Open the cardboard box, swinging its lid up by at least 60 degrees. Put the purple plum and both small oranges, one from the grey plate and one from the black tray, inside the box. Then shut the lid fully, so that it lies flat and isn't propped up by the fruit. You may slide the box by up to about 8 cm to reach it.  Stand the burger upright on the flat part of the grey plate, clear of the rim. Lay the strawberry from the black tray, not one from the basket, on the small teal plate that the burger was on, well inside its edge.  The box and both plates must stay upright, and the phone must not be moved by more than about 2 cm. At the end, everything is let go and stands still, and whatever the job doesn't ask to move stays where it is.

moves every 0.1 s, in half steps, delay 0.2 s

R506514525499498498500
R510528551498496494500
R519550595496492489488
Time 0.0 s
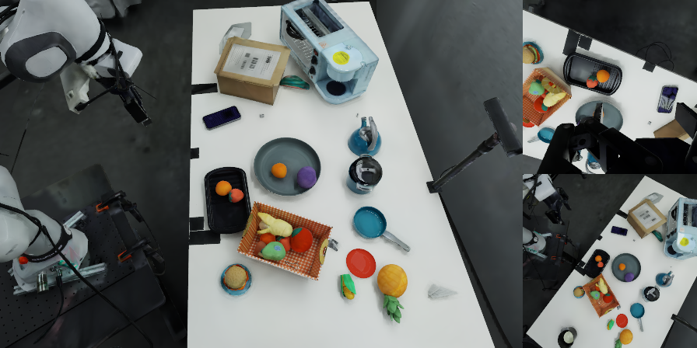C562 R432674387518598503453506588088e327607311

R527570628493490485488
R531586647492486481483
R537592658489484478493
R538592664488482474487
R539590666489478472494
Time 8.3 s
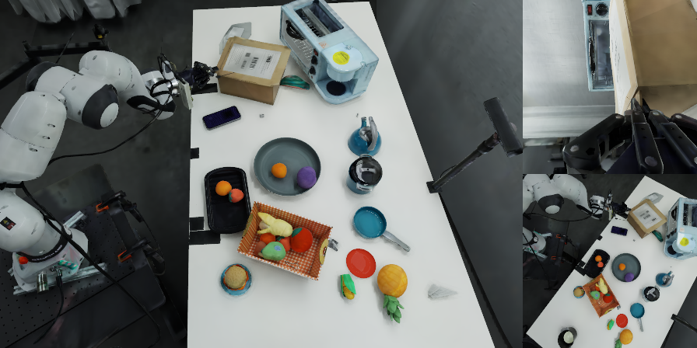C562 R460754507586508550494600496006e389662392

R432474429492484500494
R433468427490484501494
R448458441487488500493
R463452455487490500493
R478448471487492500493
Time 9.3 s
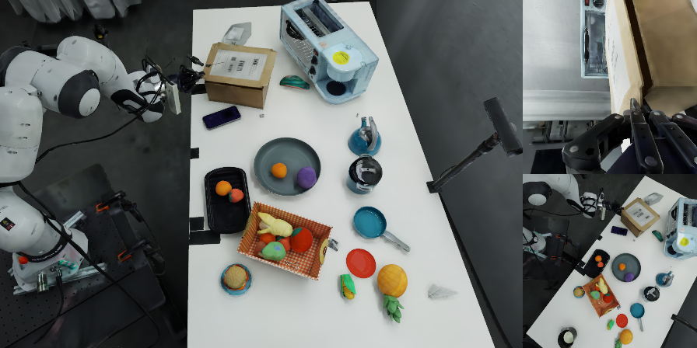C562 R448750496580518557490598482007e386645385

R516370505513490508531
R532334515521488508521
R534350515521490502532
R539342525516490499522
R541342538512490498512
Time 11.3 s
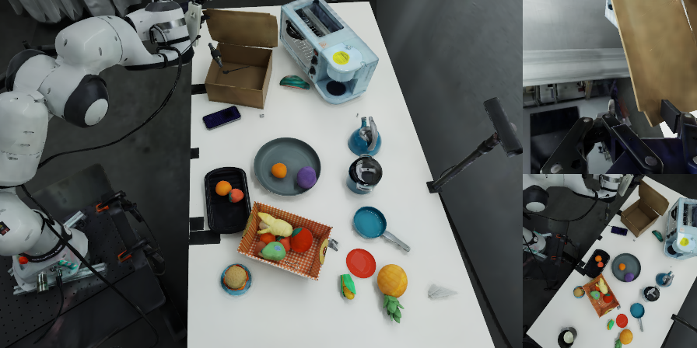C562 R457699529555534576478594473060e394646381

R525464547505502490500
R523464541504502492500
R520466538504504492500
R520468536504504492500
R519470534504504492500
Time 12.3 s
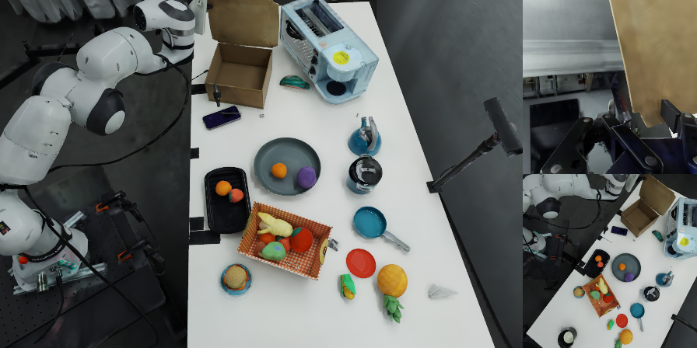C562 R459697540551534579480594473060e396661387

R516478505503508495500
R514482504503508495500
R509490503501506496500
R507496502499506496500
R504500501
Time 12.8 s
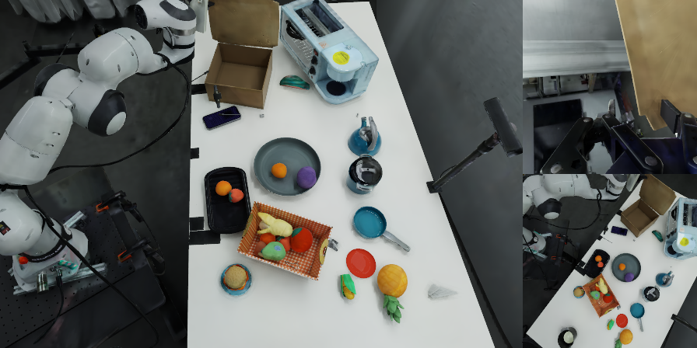C562 R461694541552532579481595474060e396662388

hold
hold
hold
hold
hold
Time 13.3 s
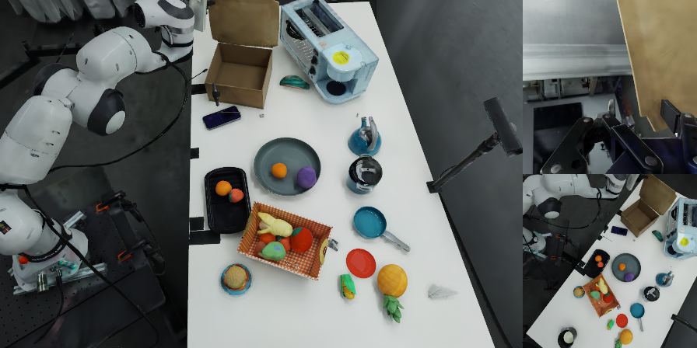C562 R461694541554531578482595474060e395663388

hold
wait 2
R483490478
R467482456
R458480406500506508500
R455478361500514515500
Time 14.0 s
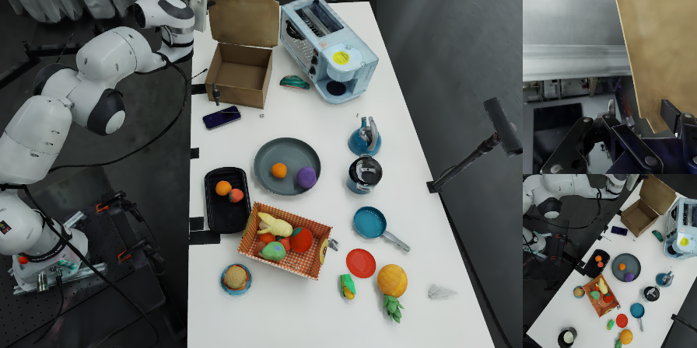C562 R461694541555531578483595474060e395661387

R489502323500528527506
R517534300499540538506
R536586286496546547508
R545612287495550552500
R550604298500552552507
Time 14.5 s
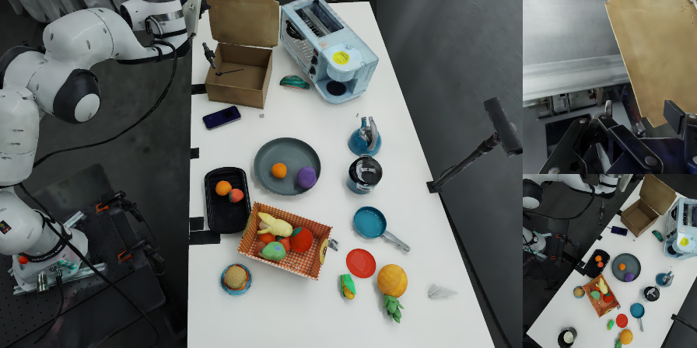C562 R463692521561535571467593483067e391639377

R550586311501554550500
R548574318505554549507
R548568324504552547500
R547566326504552547506
R548566330504552547500
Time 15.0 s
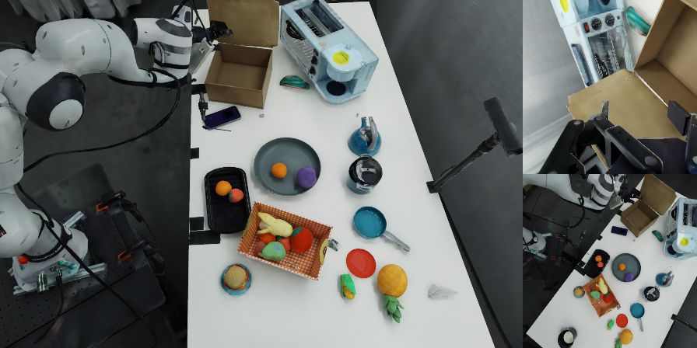C562 R478710489567555549436577501077e393629366

R546566333504550545506
R546566337504548545500
R545566342504546545505
R542564345502546546500
R541564349502544546500
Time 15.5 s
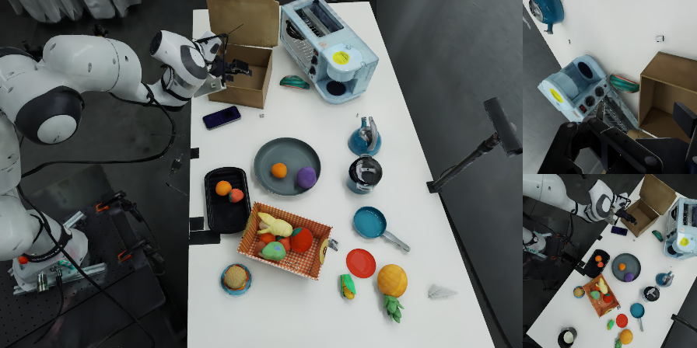C562 R492722462562572531422556527084e396626358

R541562355504544545500
R545564360504544545500
R548568364505544544500
R551572369506544546500
R558570375508544546500
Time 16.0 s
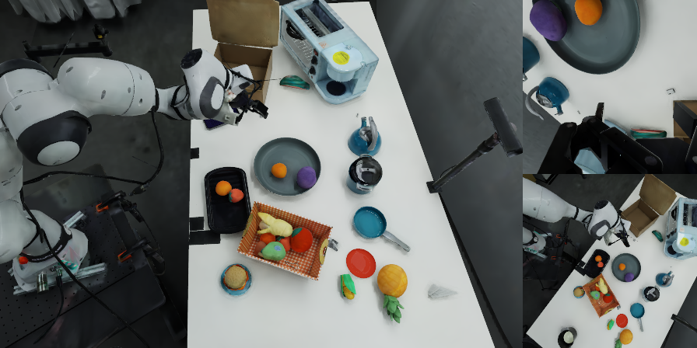C562 R505736428545589513424530558085e404627348

R563566386509542543500
R565560398509540541500
R556548424508530533500
R547538448508524527500
R528520481507512517500
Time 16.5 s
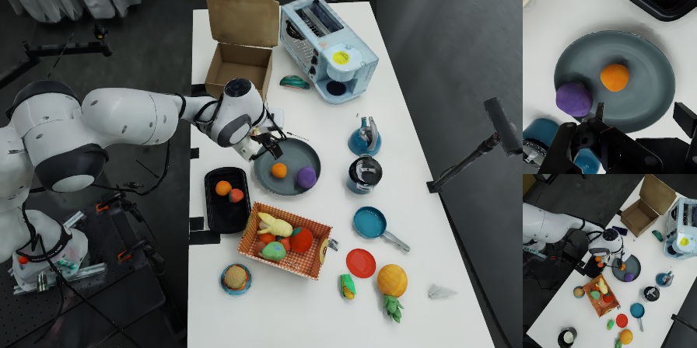C562 R516749401522597506440509579085e413633340

R516508503505504509500
R505498517
R502494518
R500492515
R501492510
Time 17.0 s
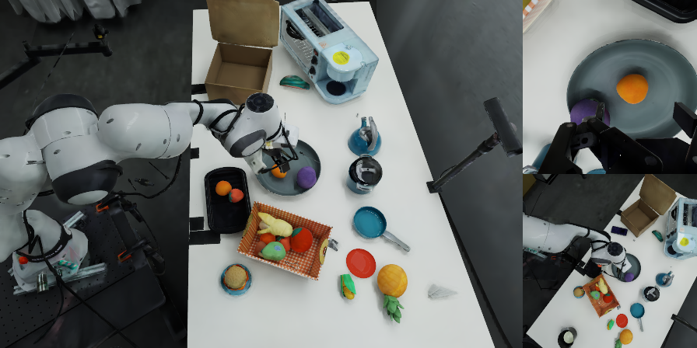C562 R520753398516598507444503583085e418638337

R502494506
hold
hold
hold
hold
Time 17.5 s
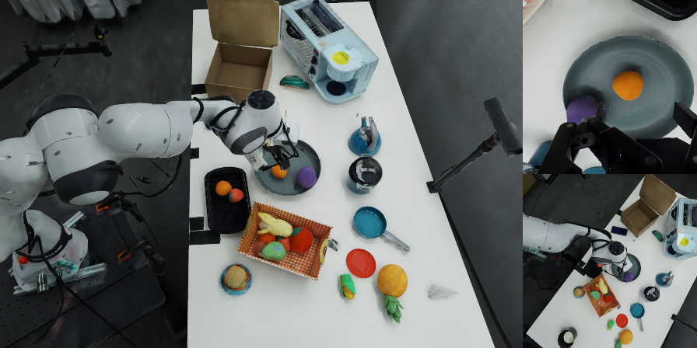C562 R520751399515599508444502583085e418638337

hold
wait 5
R504526501
R508554504
R515592508
R524620511
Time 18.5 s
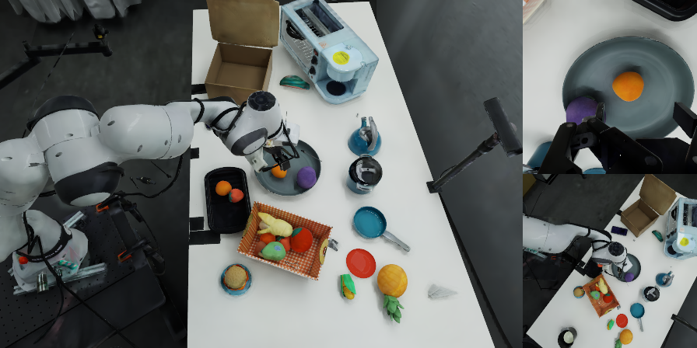C562 R519753399514599508443502582085e419640337

R531622513
R534612515500500494500
R533586513500502492500
R531562513500502492500
R526534511498502492500
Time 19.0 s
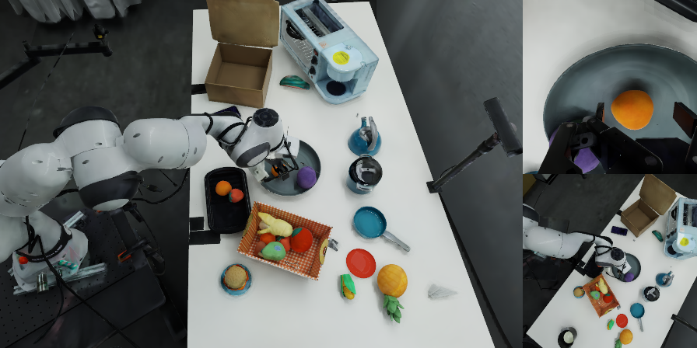C562 R520772400512599508443500582085e424650339

R523514507498500492500
R519504507498500492500
R516500503498500492500
R513502500498500492500
R510504499498500494500
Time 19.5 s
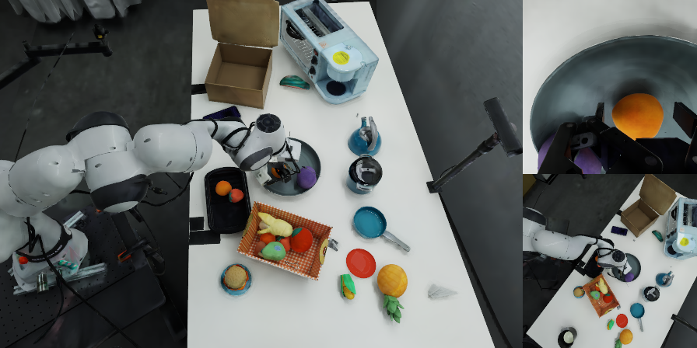C562 R522777401512599508443500582085e426656341

R507504502498502494500
R505504503
R503502503
hold
hold
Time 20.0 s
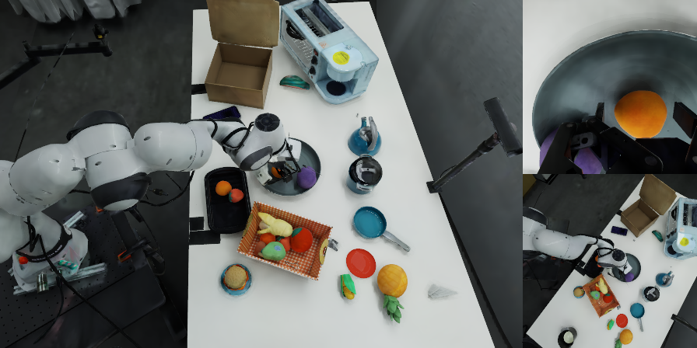C562 R524778401515599507443503582085e426656342

hold
hold
hold
hold
R499500498500500500460
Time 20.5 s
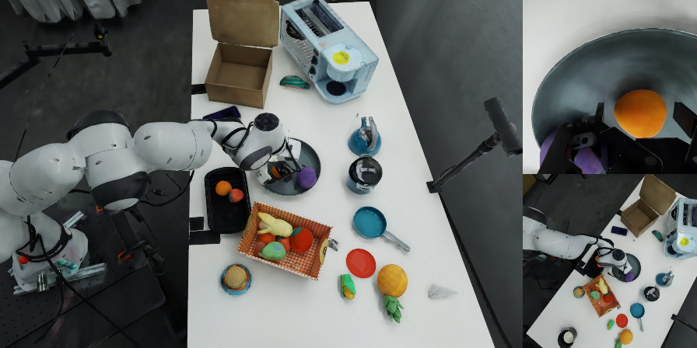C562 R524778401515599507444503583085e426656342

R499500498500500500460
R499500498500500500460
R499500498500500500460
R497500499500500500460
R497500499500500500460
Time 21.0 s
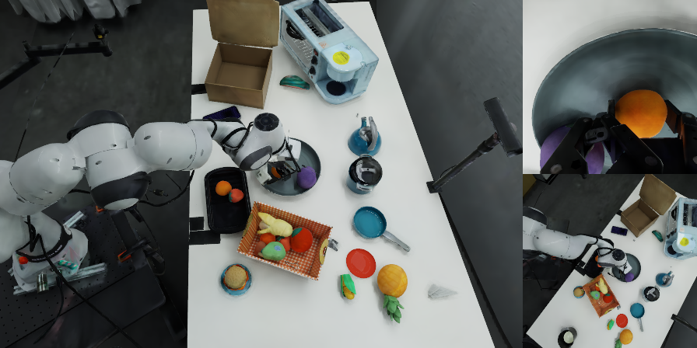C562 R524778401516599507444503583051e426656342

R497500499500500500460
R497500499500500500460
R497500499500500500460
hold
hold
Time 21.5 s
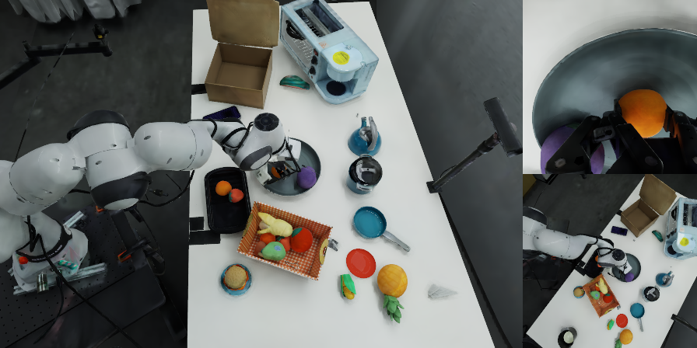C562 R524778401516599507444503583048e426656342

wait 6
R497472499
R497444499
R497396499
R493356498
R483326505499498504490
R471314513500496506490
R450330547504488505490
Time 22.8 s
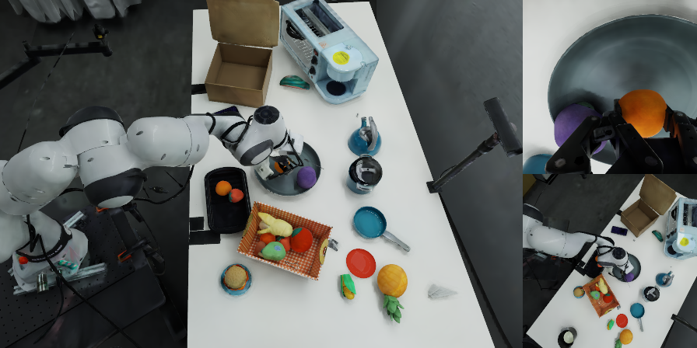C562 R527763402519598507444505583048e423649342

R434352577507480502490
R417398610510472499490
R409436631511468496490
R409466644511464495490
R413480653514462491490
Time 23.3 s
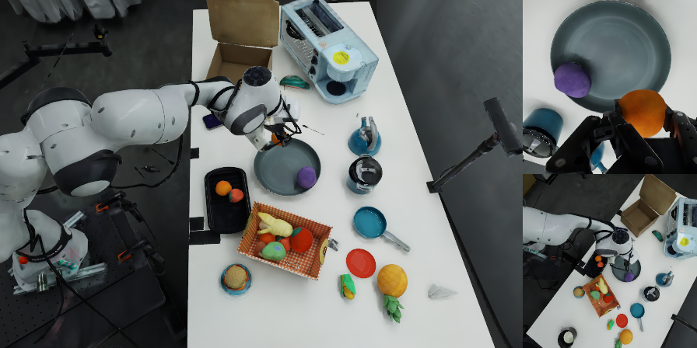C562 R519737417522597513438503578048e415636342

R420486655515462489490
R426486653515462489490
R430486652515462487490
R435488654514462485490
R439496659514462485490
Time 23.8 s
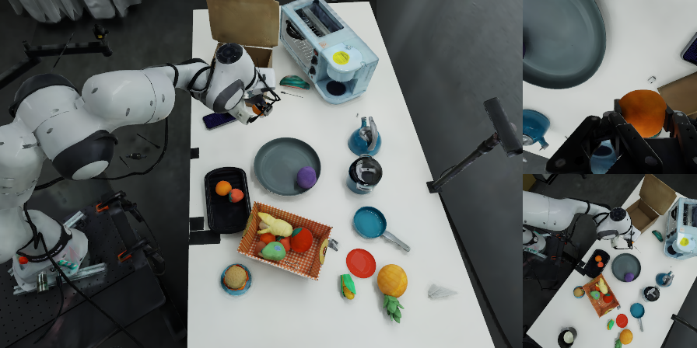C562 R503735446524593527423501564048e411635349

R439504661514462485490
R445508666514462485490
R450512669516464485490
R455516671516464485490
R455522673516464485490
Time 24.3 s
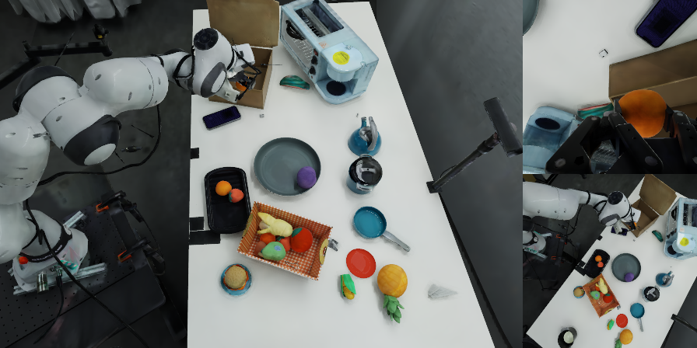C562 R489735471524589538413503549048e410638358

R461526665516466485490
R468530659516468485490
R482526629513474488490
R493522605511478488490
R511512570508486491490
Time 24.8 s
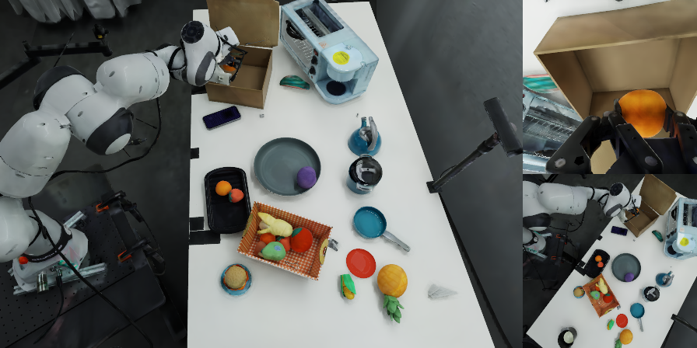C562 R474740501522583551405507529048e409651370

R521504542506492494490
R524498524505494494490
R524494516503496495490
R519494515503496497490
R515496514
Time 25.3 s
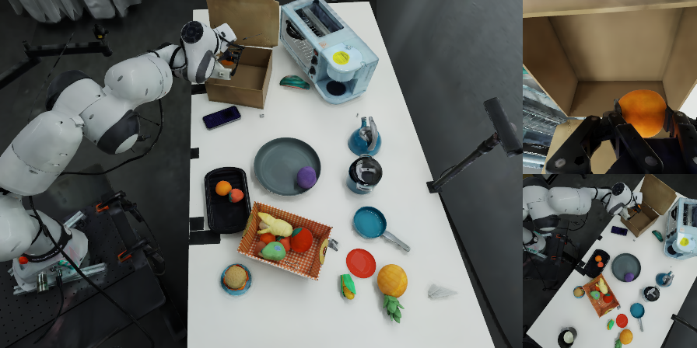C562 R473742508522581555404508526048e409659375

R512498511
R509500508
R503502503
R501500502
hold
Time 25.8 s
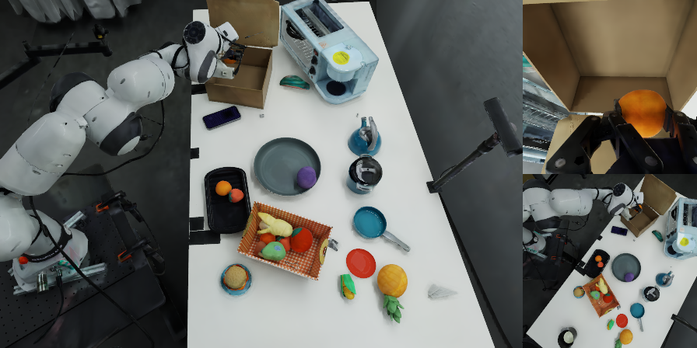C562 R476741510522580556403510524048e410661375

R497498499
R497500497
R496500495
R496500495
R497500497
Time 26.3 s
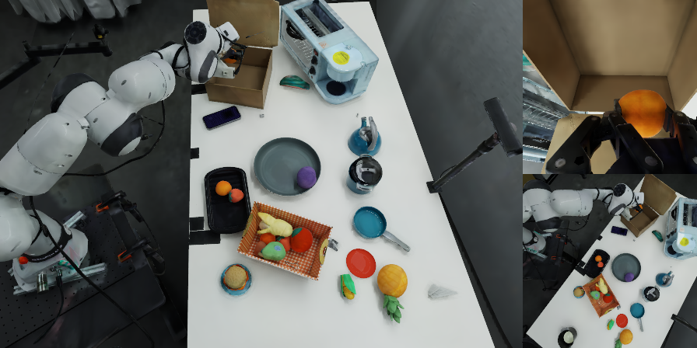C562 R476741511522580557403509524048e410662376

R497498497
R497498497
hold
R501526502
R506554506
R510582513
R517602520
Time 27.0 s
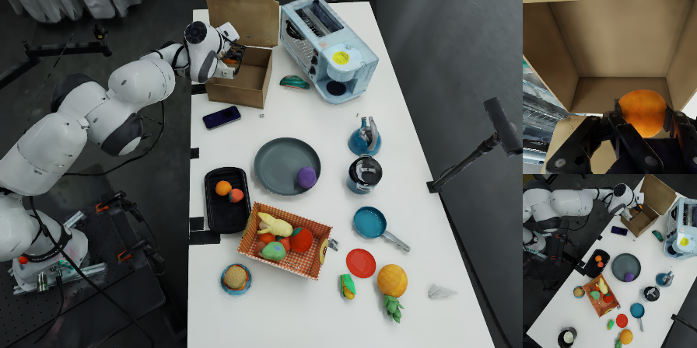C562 R475743510521580556403509524048e410664376

R520606525
R520584525
R523572526
R524558524503502495490
R524550522503502495490
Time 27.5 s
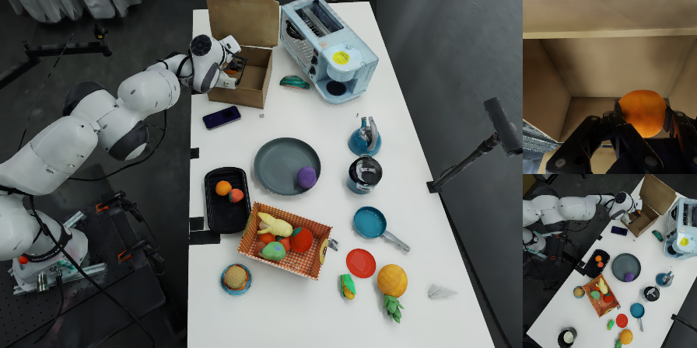C562 R475758512519582555403508523048e409674379

R522546518
R519540515
R518534511
R518530509
R517528507
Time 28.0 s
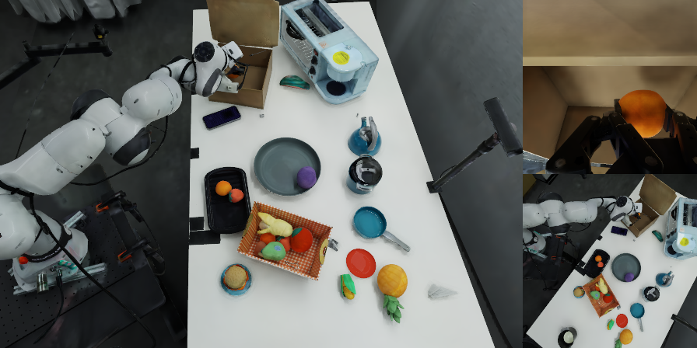C562 R477766514520581555403508523048e407685383

R515528508
R514528506
R512524505
R512520505
R511514503
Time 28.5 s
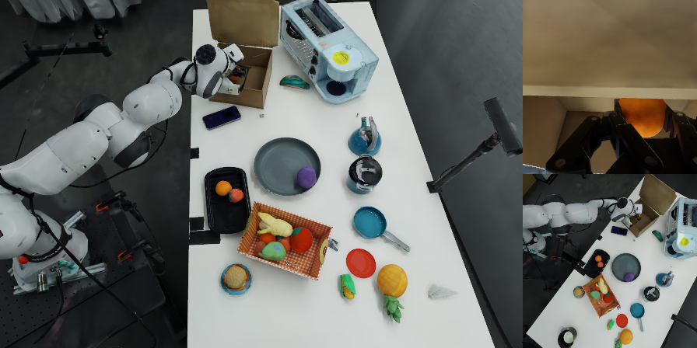C562 R478770515520581555403509523048e405691384

R511510501501502497519
R508510500501502497519
R508510500501502497519
R506510500501500497512
R504508501
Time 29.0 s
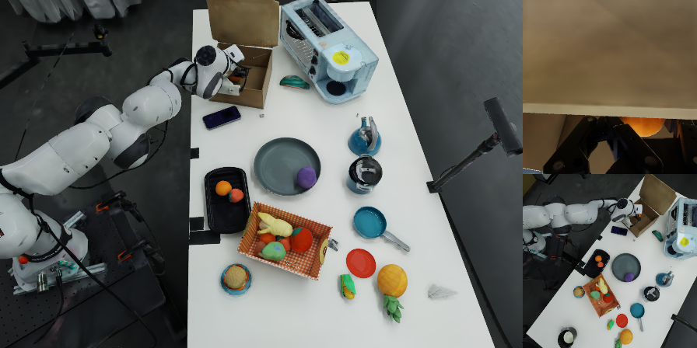C562 R478771516521581555403509523064e404694385

R502504499
hold
hold
R501496502
R501496502
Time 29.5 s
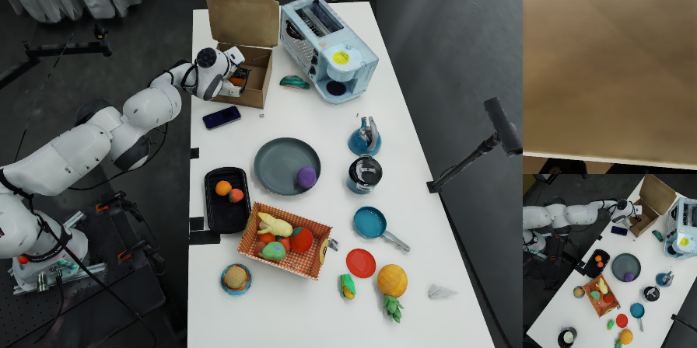C562 R479772515522581555403510523066e403696385

hold
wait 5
R496472495
R495446489
R487402477
R482368462
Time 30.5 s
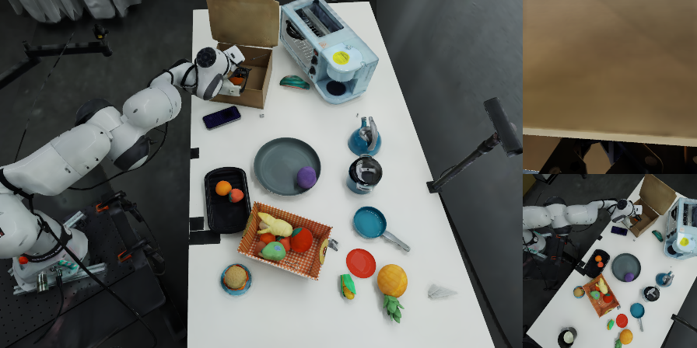C562 R479770517522579557403511523066e404691384

R476354422492512509500
R473358385488520514500
R469412332481534520505
R454484286473544529505
R437556256468550537507
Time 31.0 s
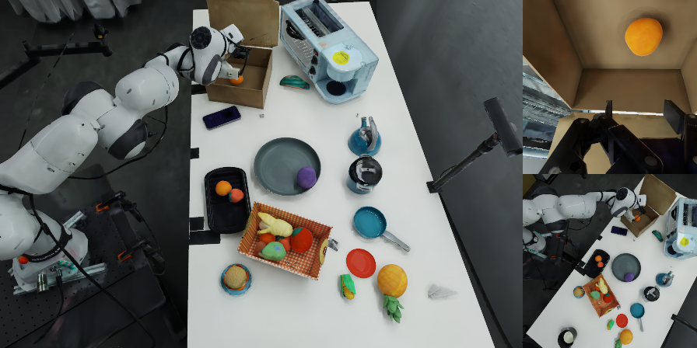C562 R482741516526575560405510528067e408671379

R421606238467554544500
R415618233470556545506
R425596238473560542500
R446552251480564536506
R464512264482566531500
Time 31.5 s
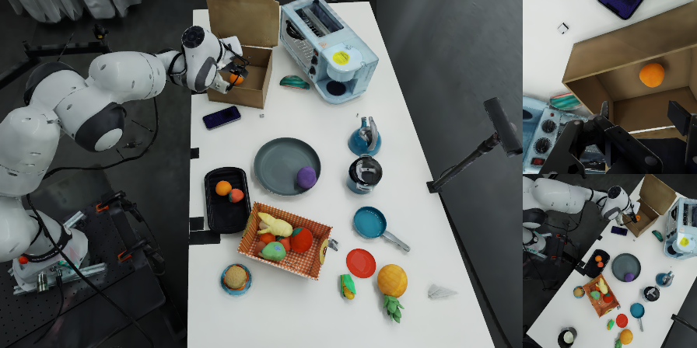C562 R479745480525588541417498555078e406641366

R471494272486566528507
R470492277484564528500
R469496279484564528500
R468498284482564529500
R468498288484566528500
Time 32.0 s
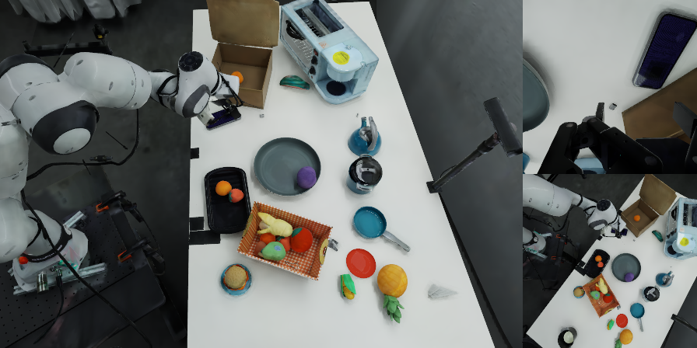C562 R478749448522594526439492579085e401628356

R467498292484566528500
R467498294484566528500
R468498296484566528500
R468496309486562528500
R469496321487560525500
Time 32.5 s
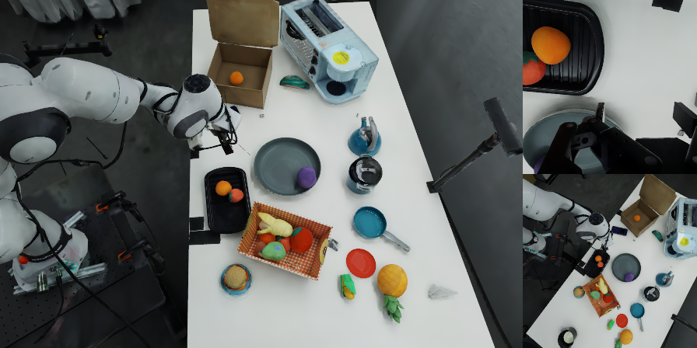C562 R477752412513599510472494596085e396620346

R470492356490550522500
R471490386493542517500
R472488431495530512500
R471486461498520507500
R473484479498516507500
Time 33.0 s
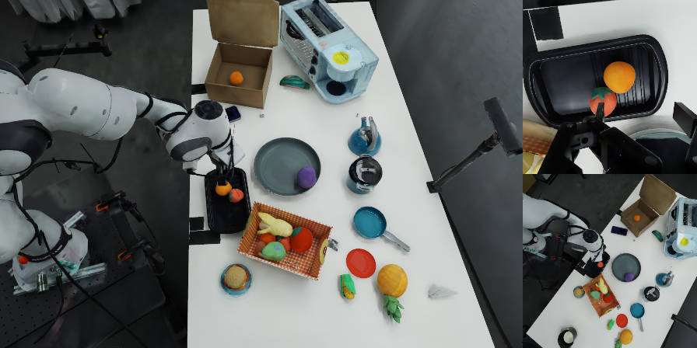C562 R476754385502600501499499600085e394616340

R474484485499512504500
R477484486499512504500
R477484486499512504500
R479484488499510504500
R486488490499506503500
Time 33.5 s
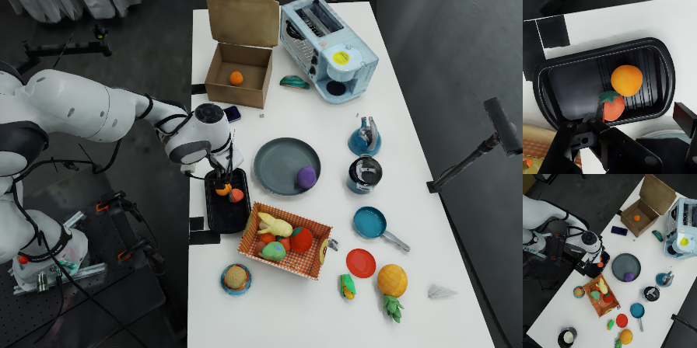C562 R475754383501600501504499600085e393615339

R494494494
R499500496
R501504497
R504504499
R504504501
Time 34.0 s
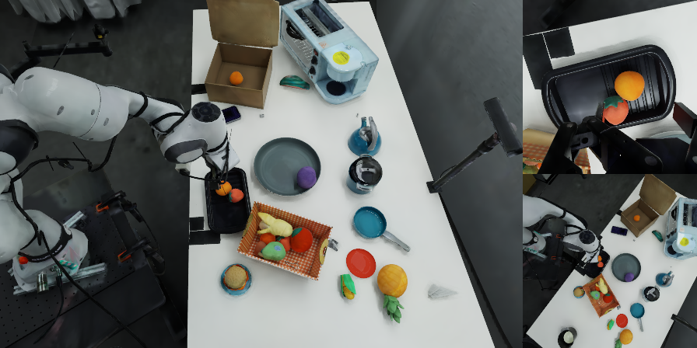C562 R472752381499600500507500600085e390614338

R505504503
R505504503
R505504503
R505504503
R505504503
R505504503
R505530503
R504558505
R504596507
R507624508
R509626508
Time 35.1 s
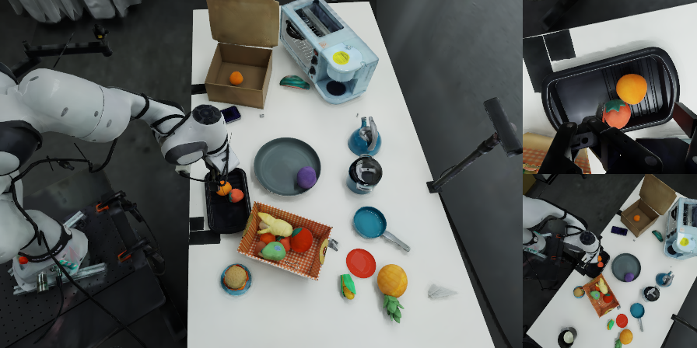C562 R471756381498600500507500600084e394616340

R511616507
R515588508
R518566509500498494500
R518536509500498494500
R517518507500498494500
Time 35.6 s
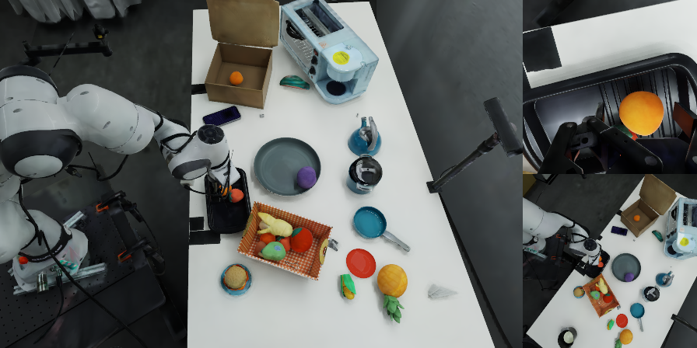C562 R470776381497600501507499600084e403624343

R514506506498498494500
R514500504498498494500
R512500505498498494500
R509502503
R506502505
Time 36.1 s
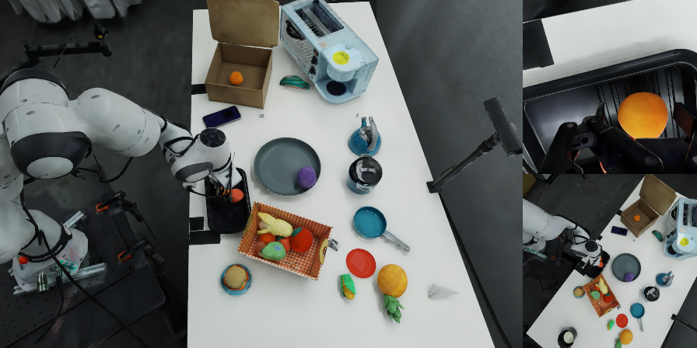C562 R471778382497600501507499600084e406627344

R503504503
R503504501
hold
hold
hold
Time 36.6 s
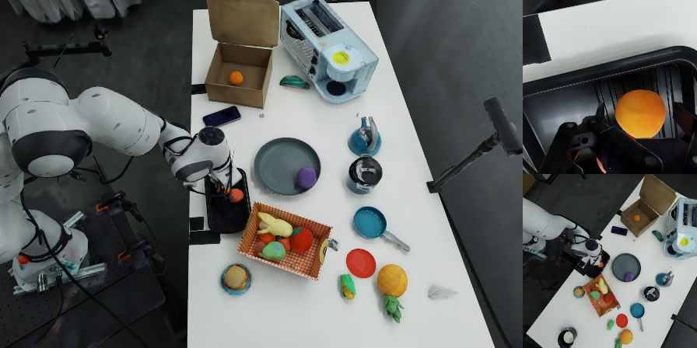C562 R472779382499600500506500600084e406627345

hold
hold
R498498501500500500460
R498500501500500500460
R498500501500500500460
R498500501500500500460
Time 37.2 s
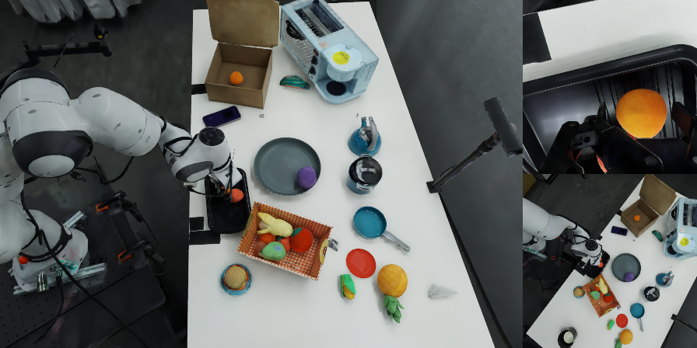C562 R473779382500600500506500600071e406627345

R498500501500500500460
R498500501500500500460
R498500501500500500460
R498500501500500500460
R498500501500500500460
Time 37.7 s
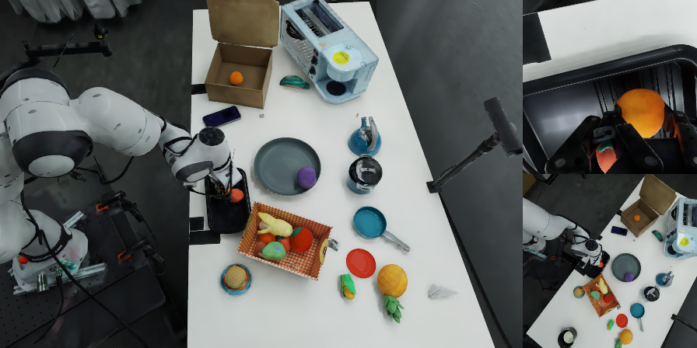C562 R473779382500600500506500600048e406627345

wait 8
R499472498
R499444498
R499396498
R495352497
R489320504499498503490
R480302508501496504490
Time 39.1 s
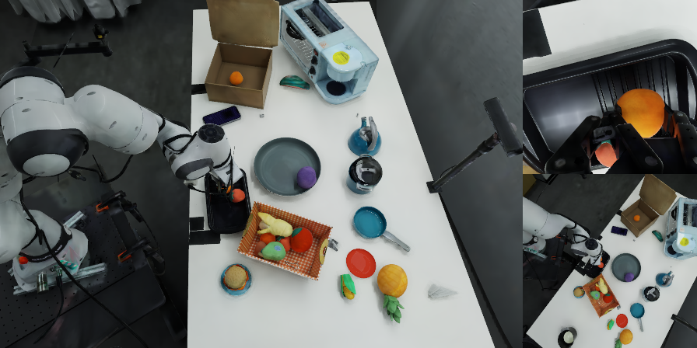C562 R474773383501600500506500600048e403624344

R472310538503484501490
R470326564504474501490
R469366602506458498490
R472398632508448498490
R477432654507440496490
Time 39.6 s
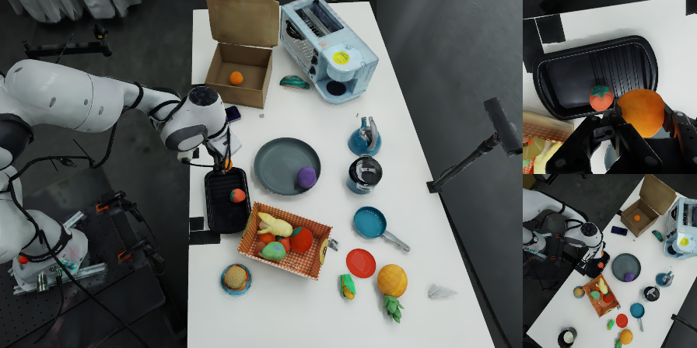C562 R475739392506600501497499600048e387612340

R484454664507436496490
R491470666505434494490
R500482668505434494490
R507494670504432492490
R510500673504432492490
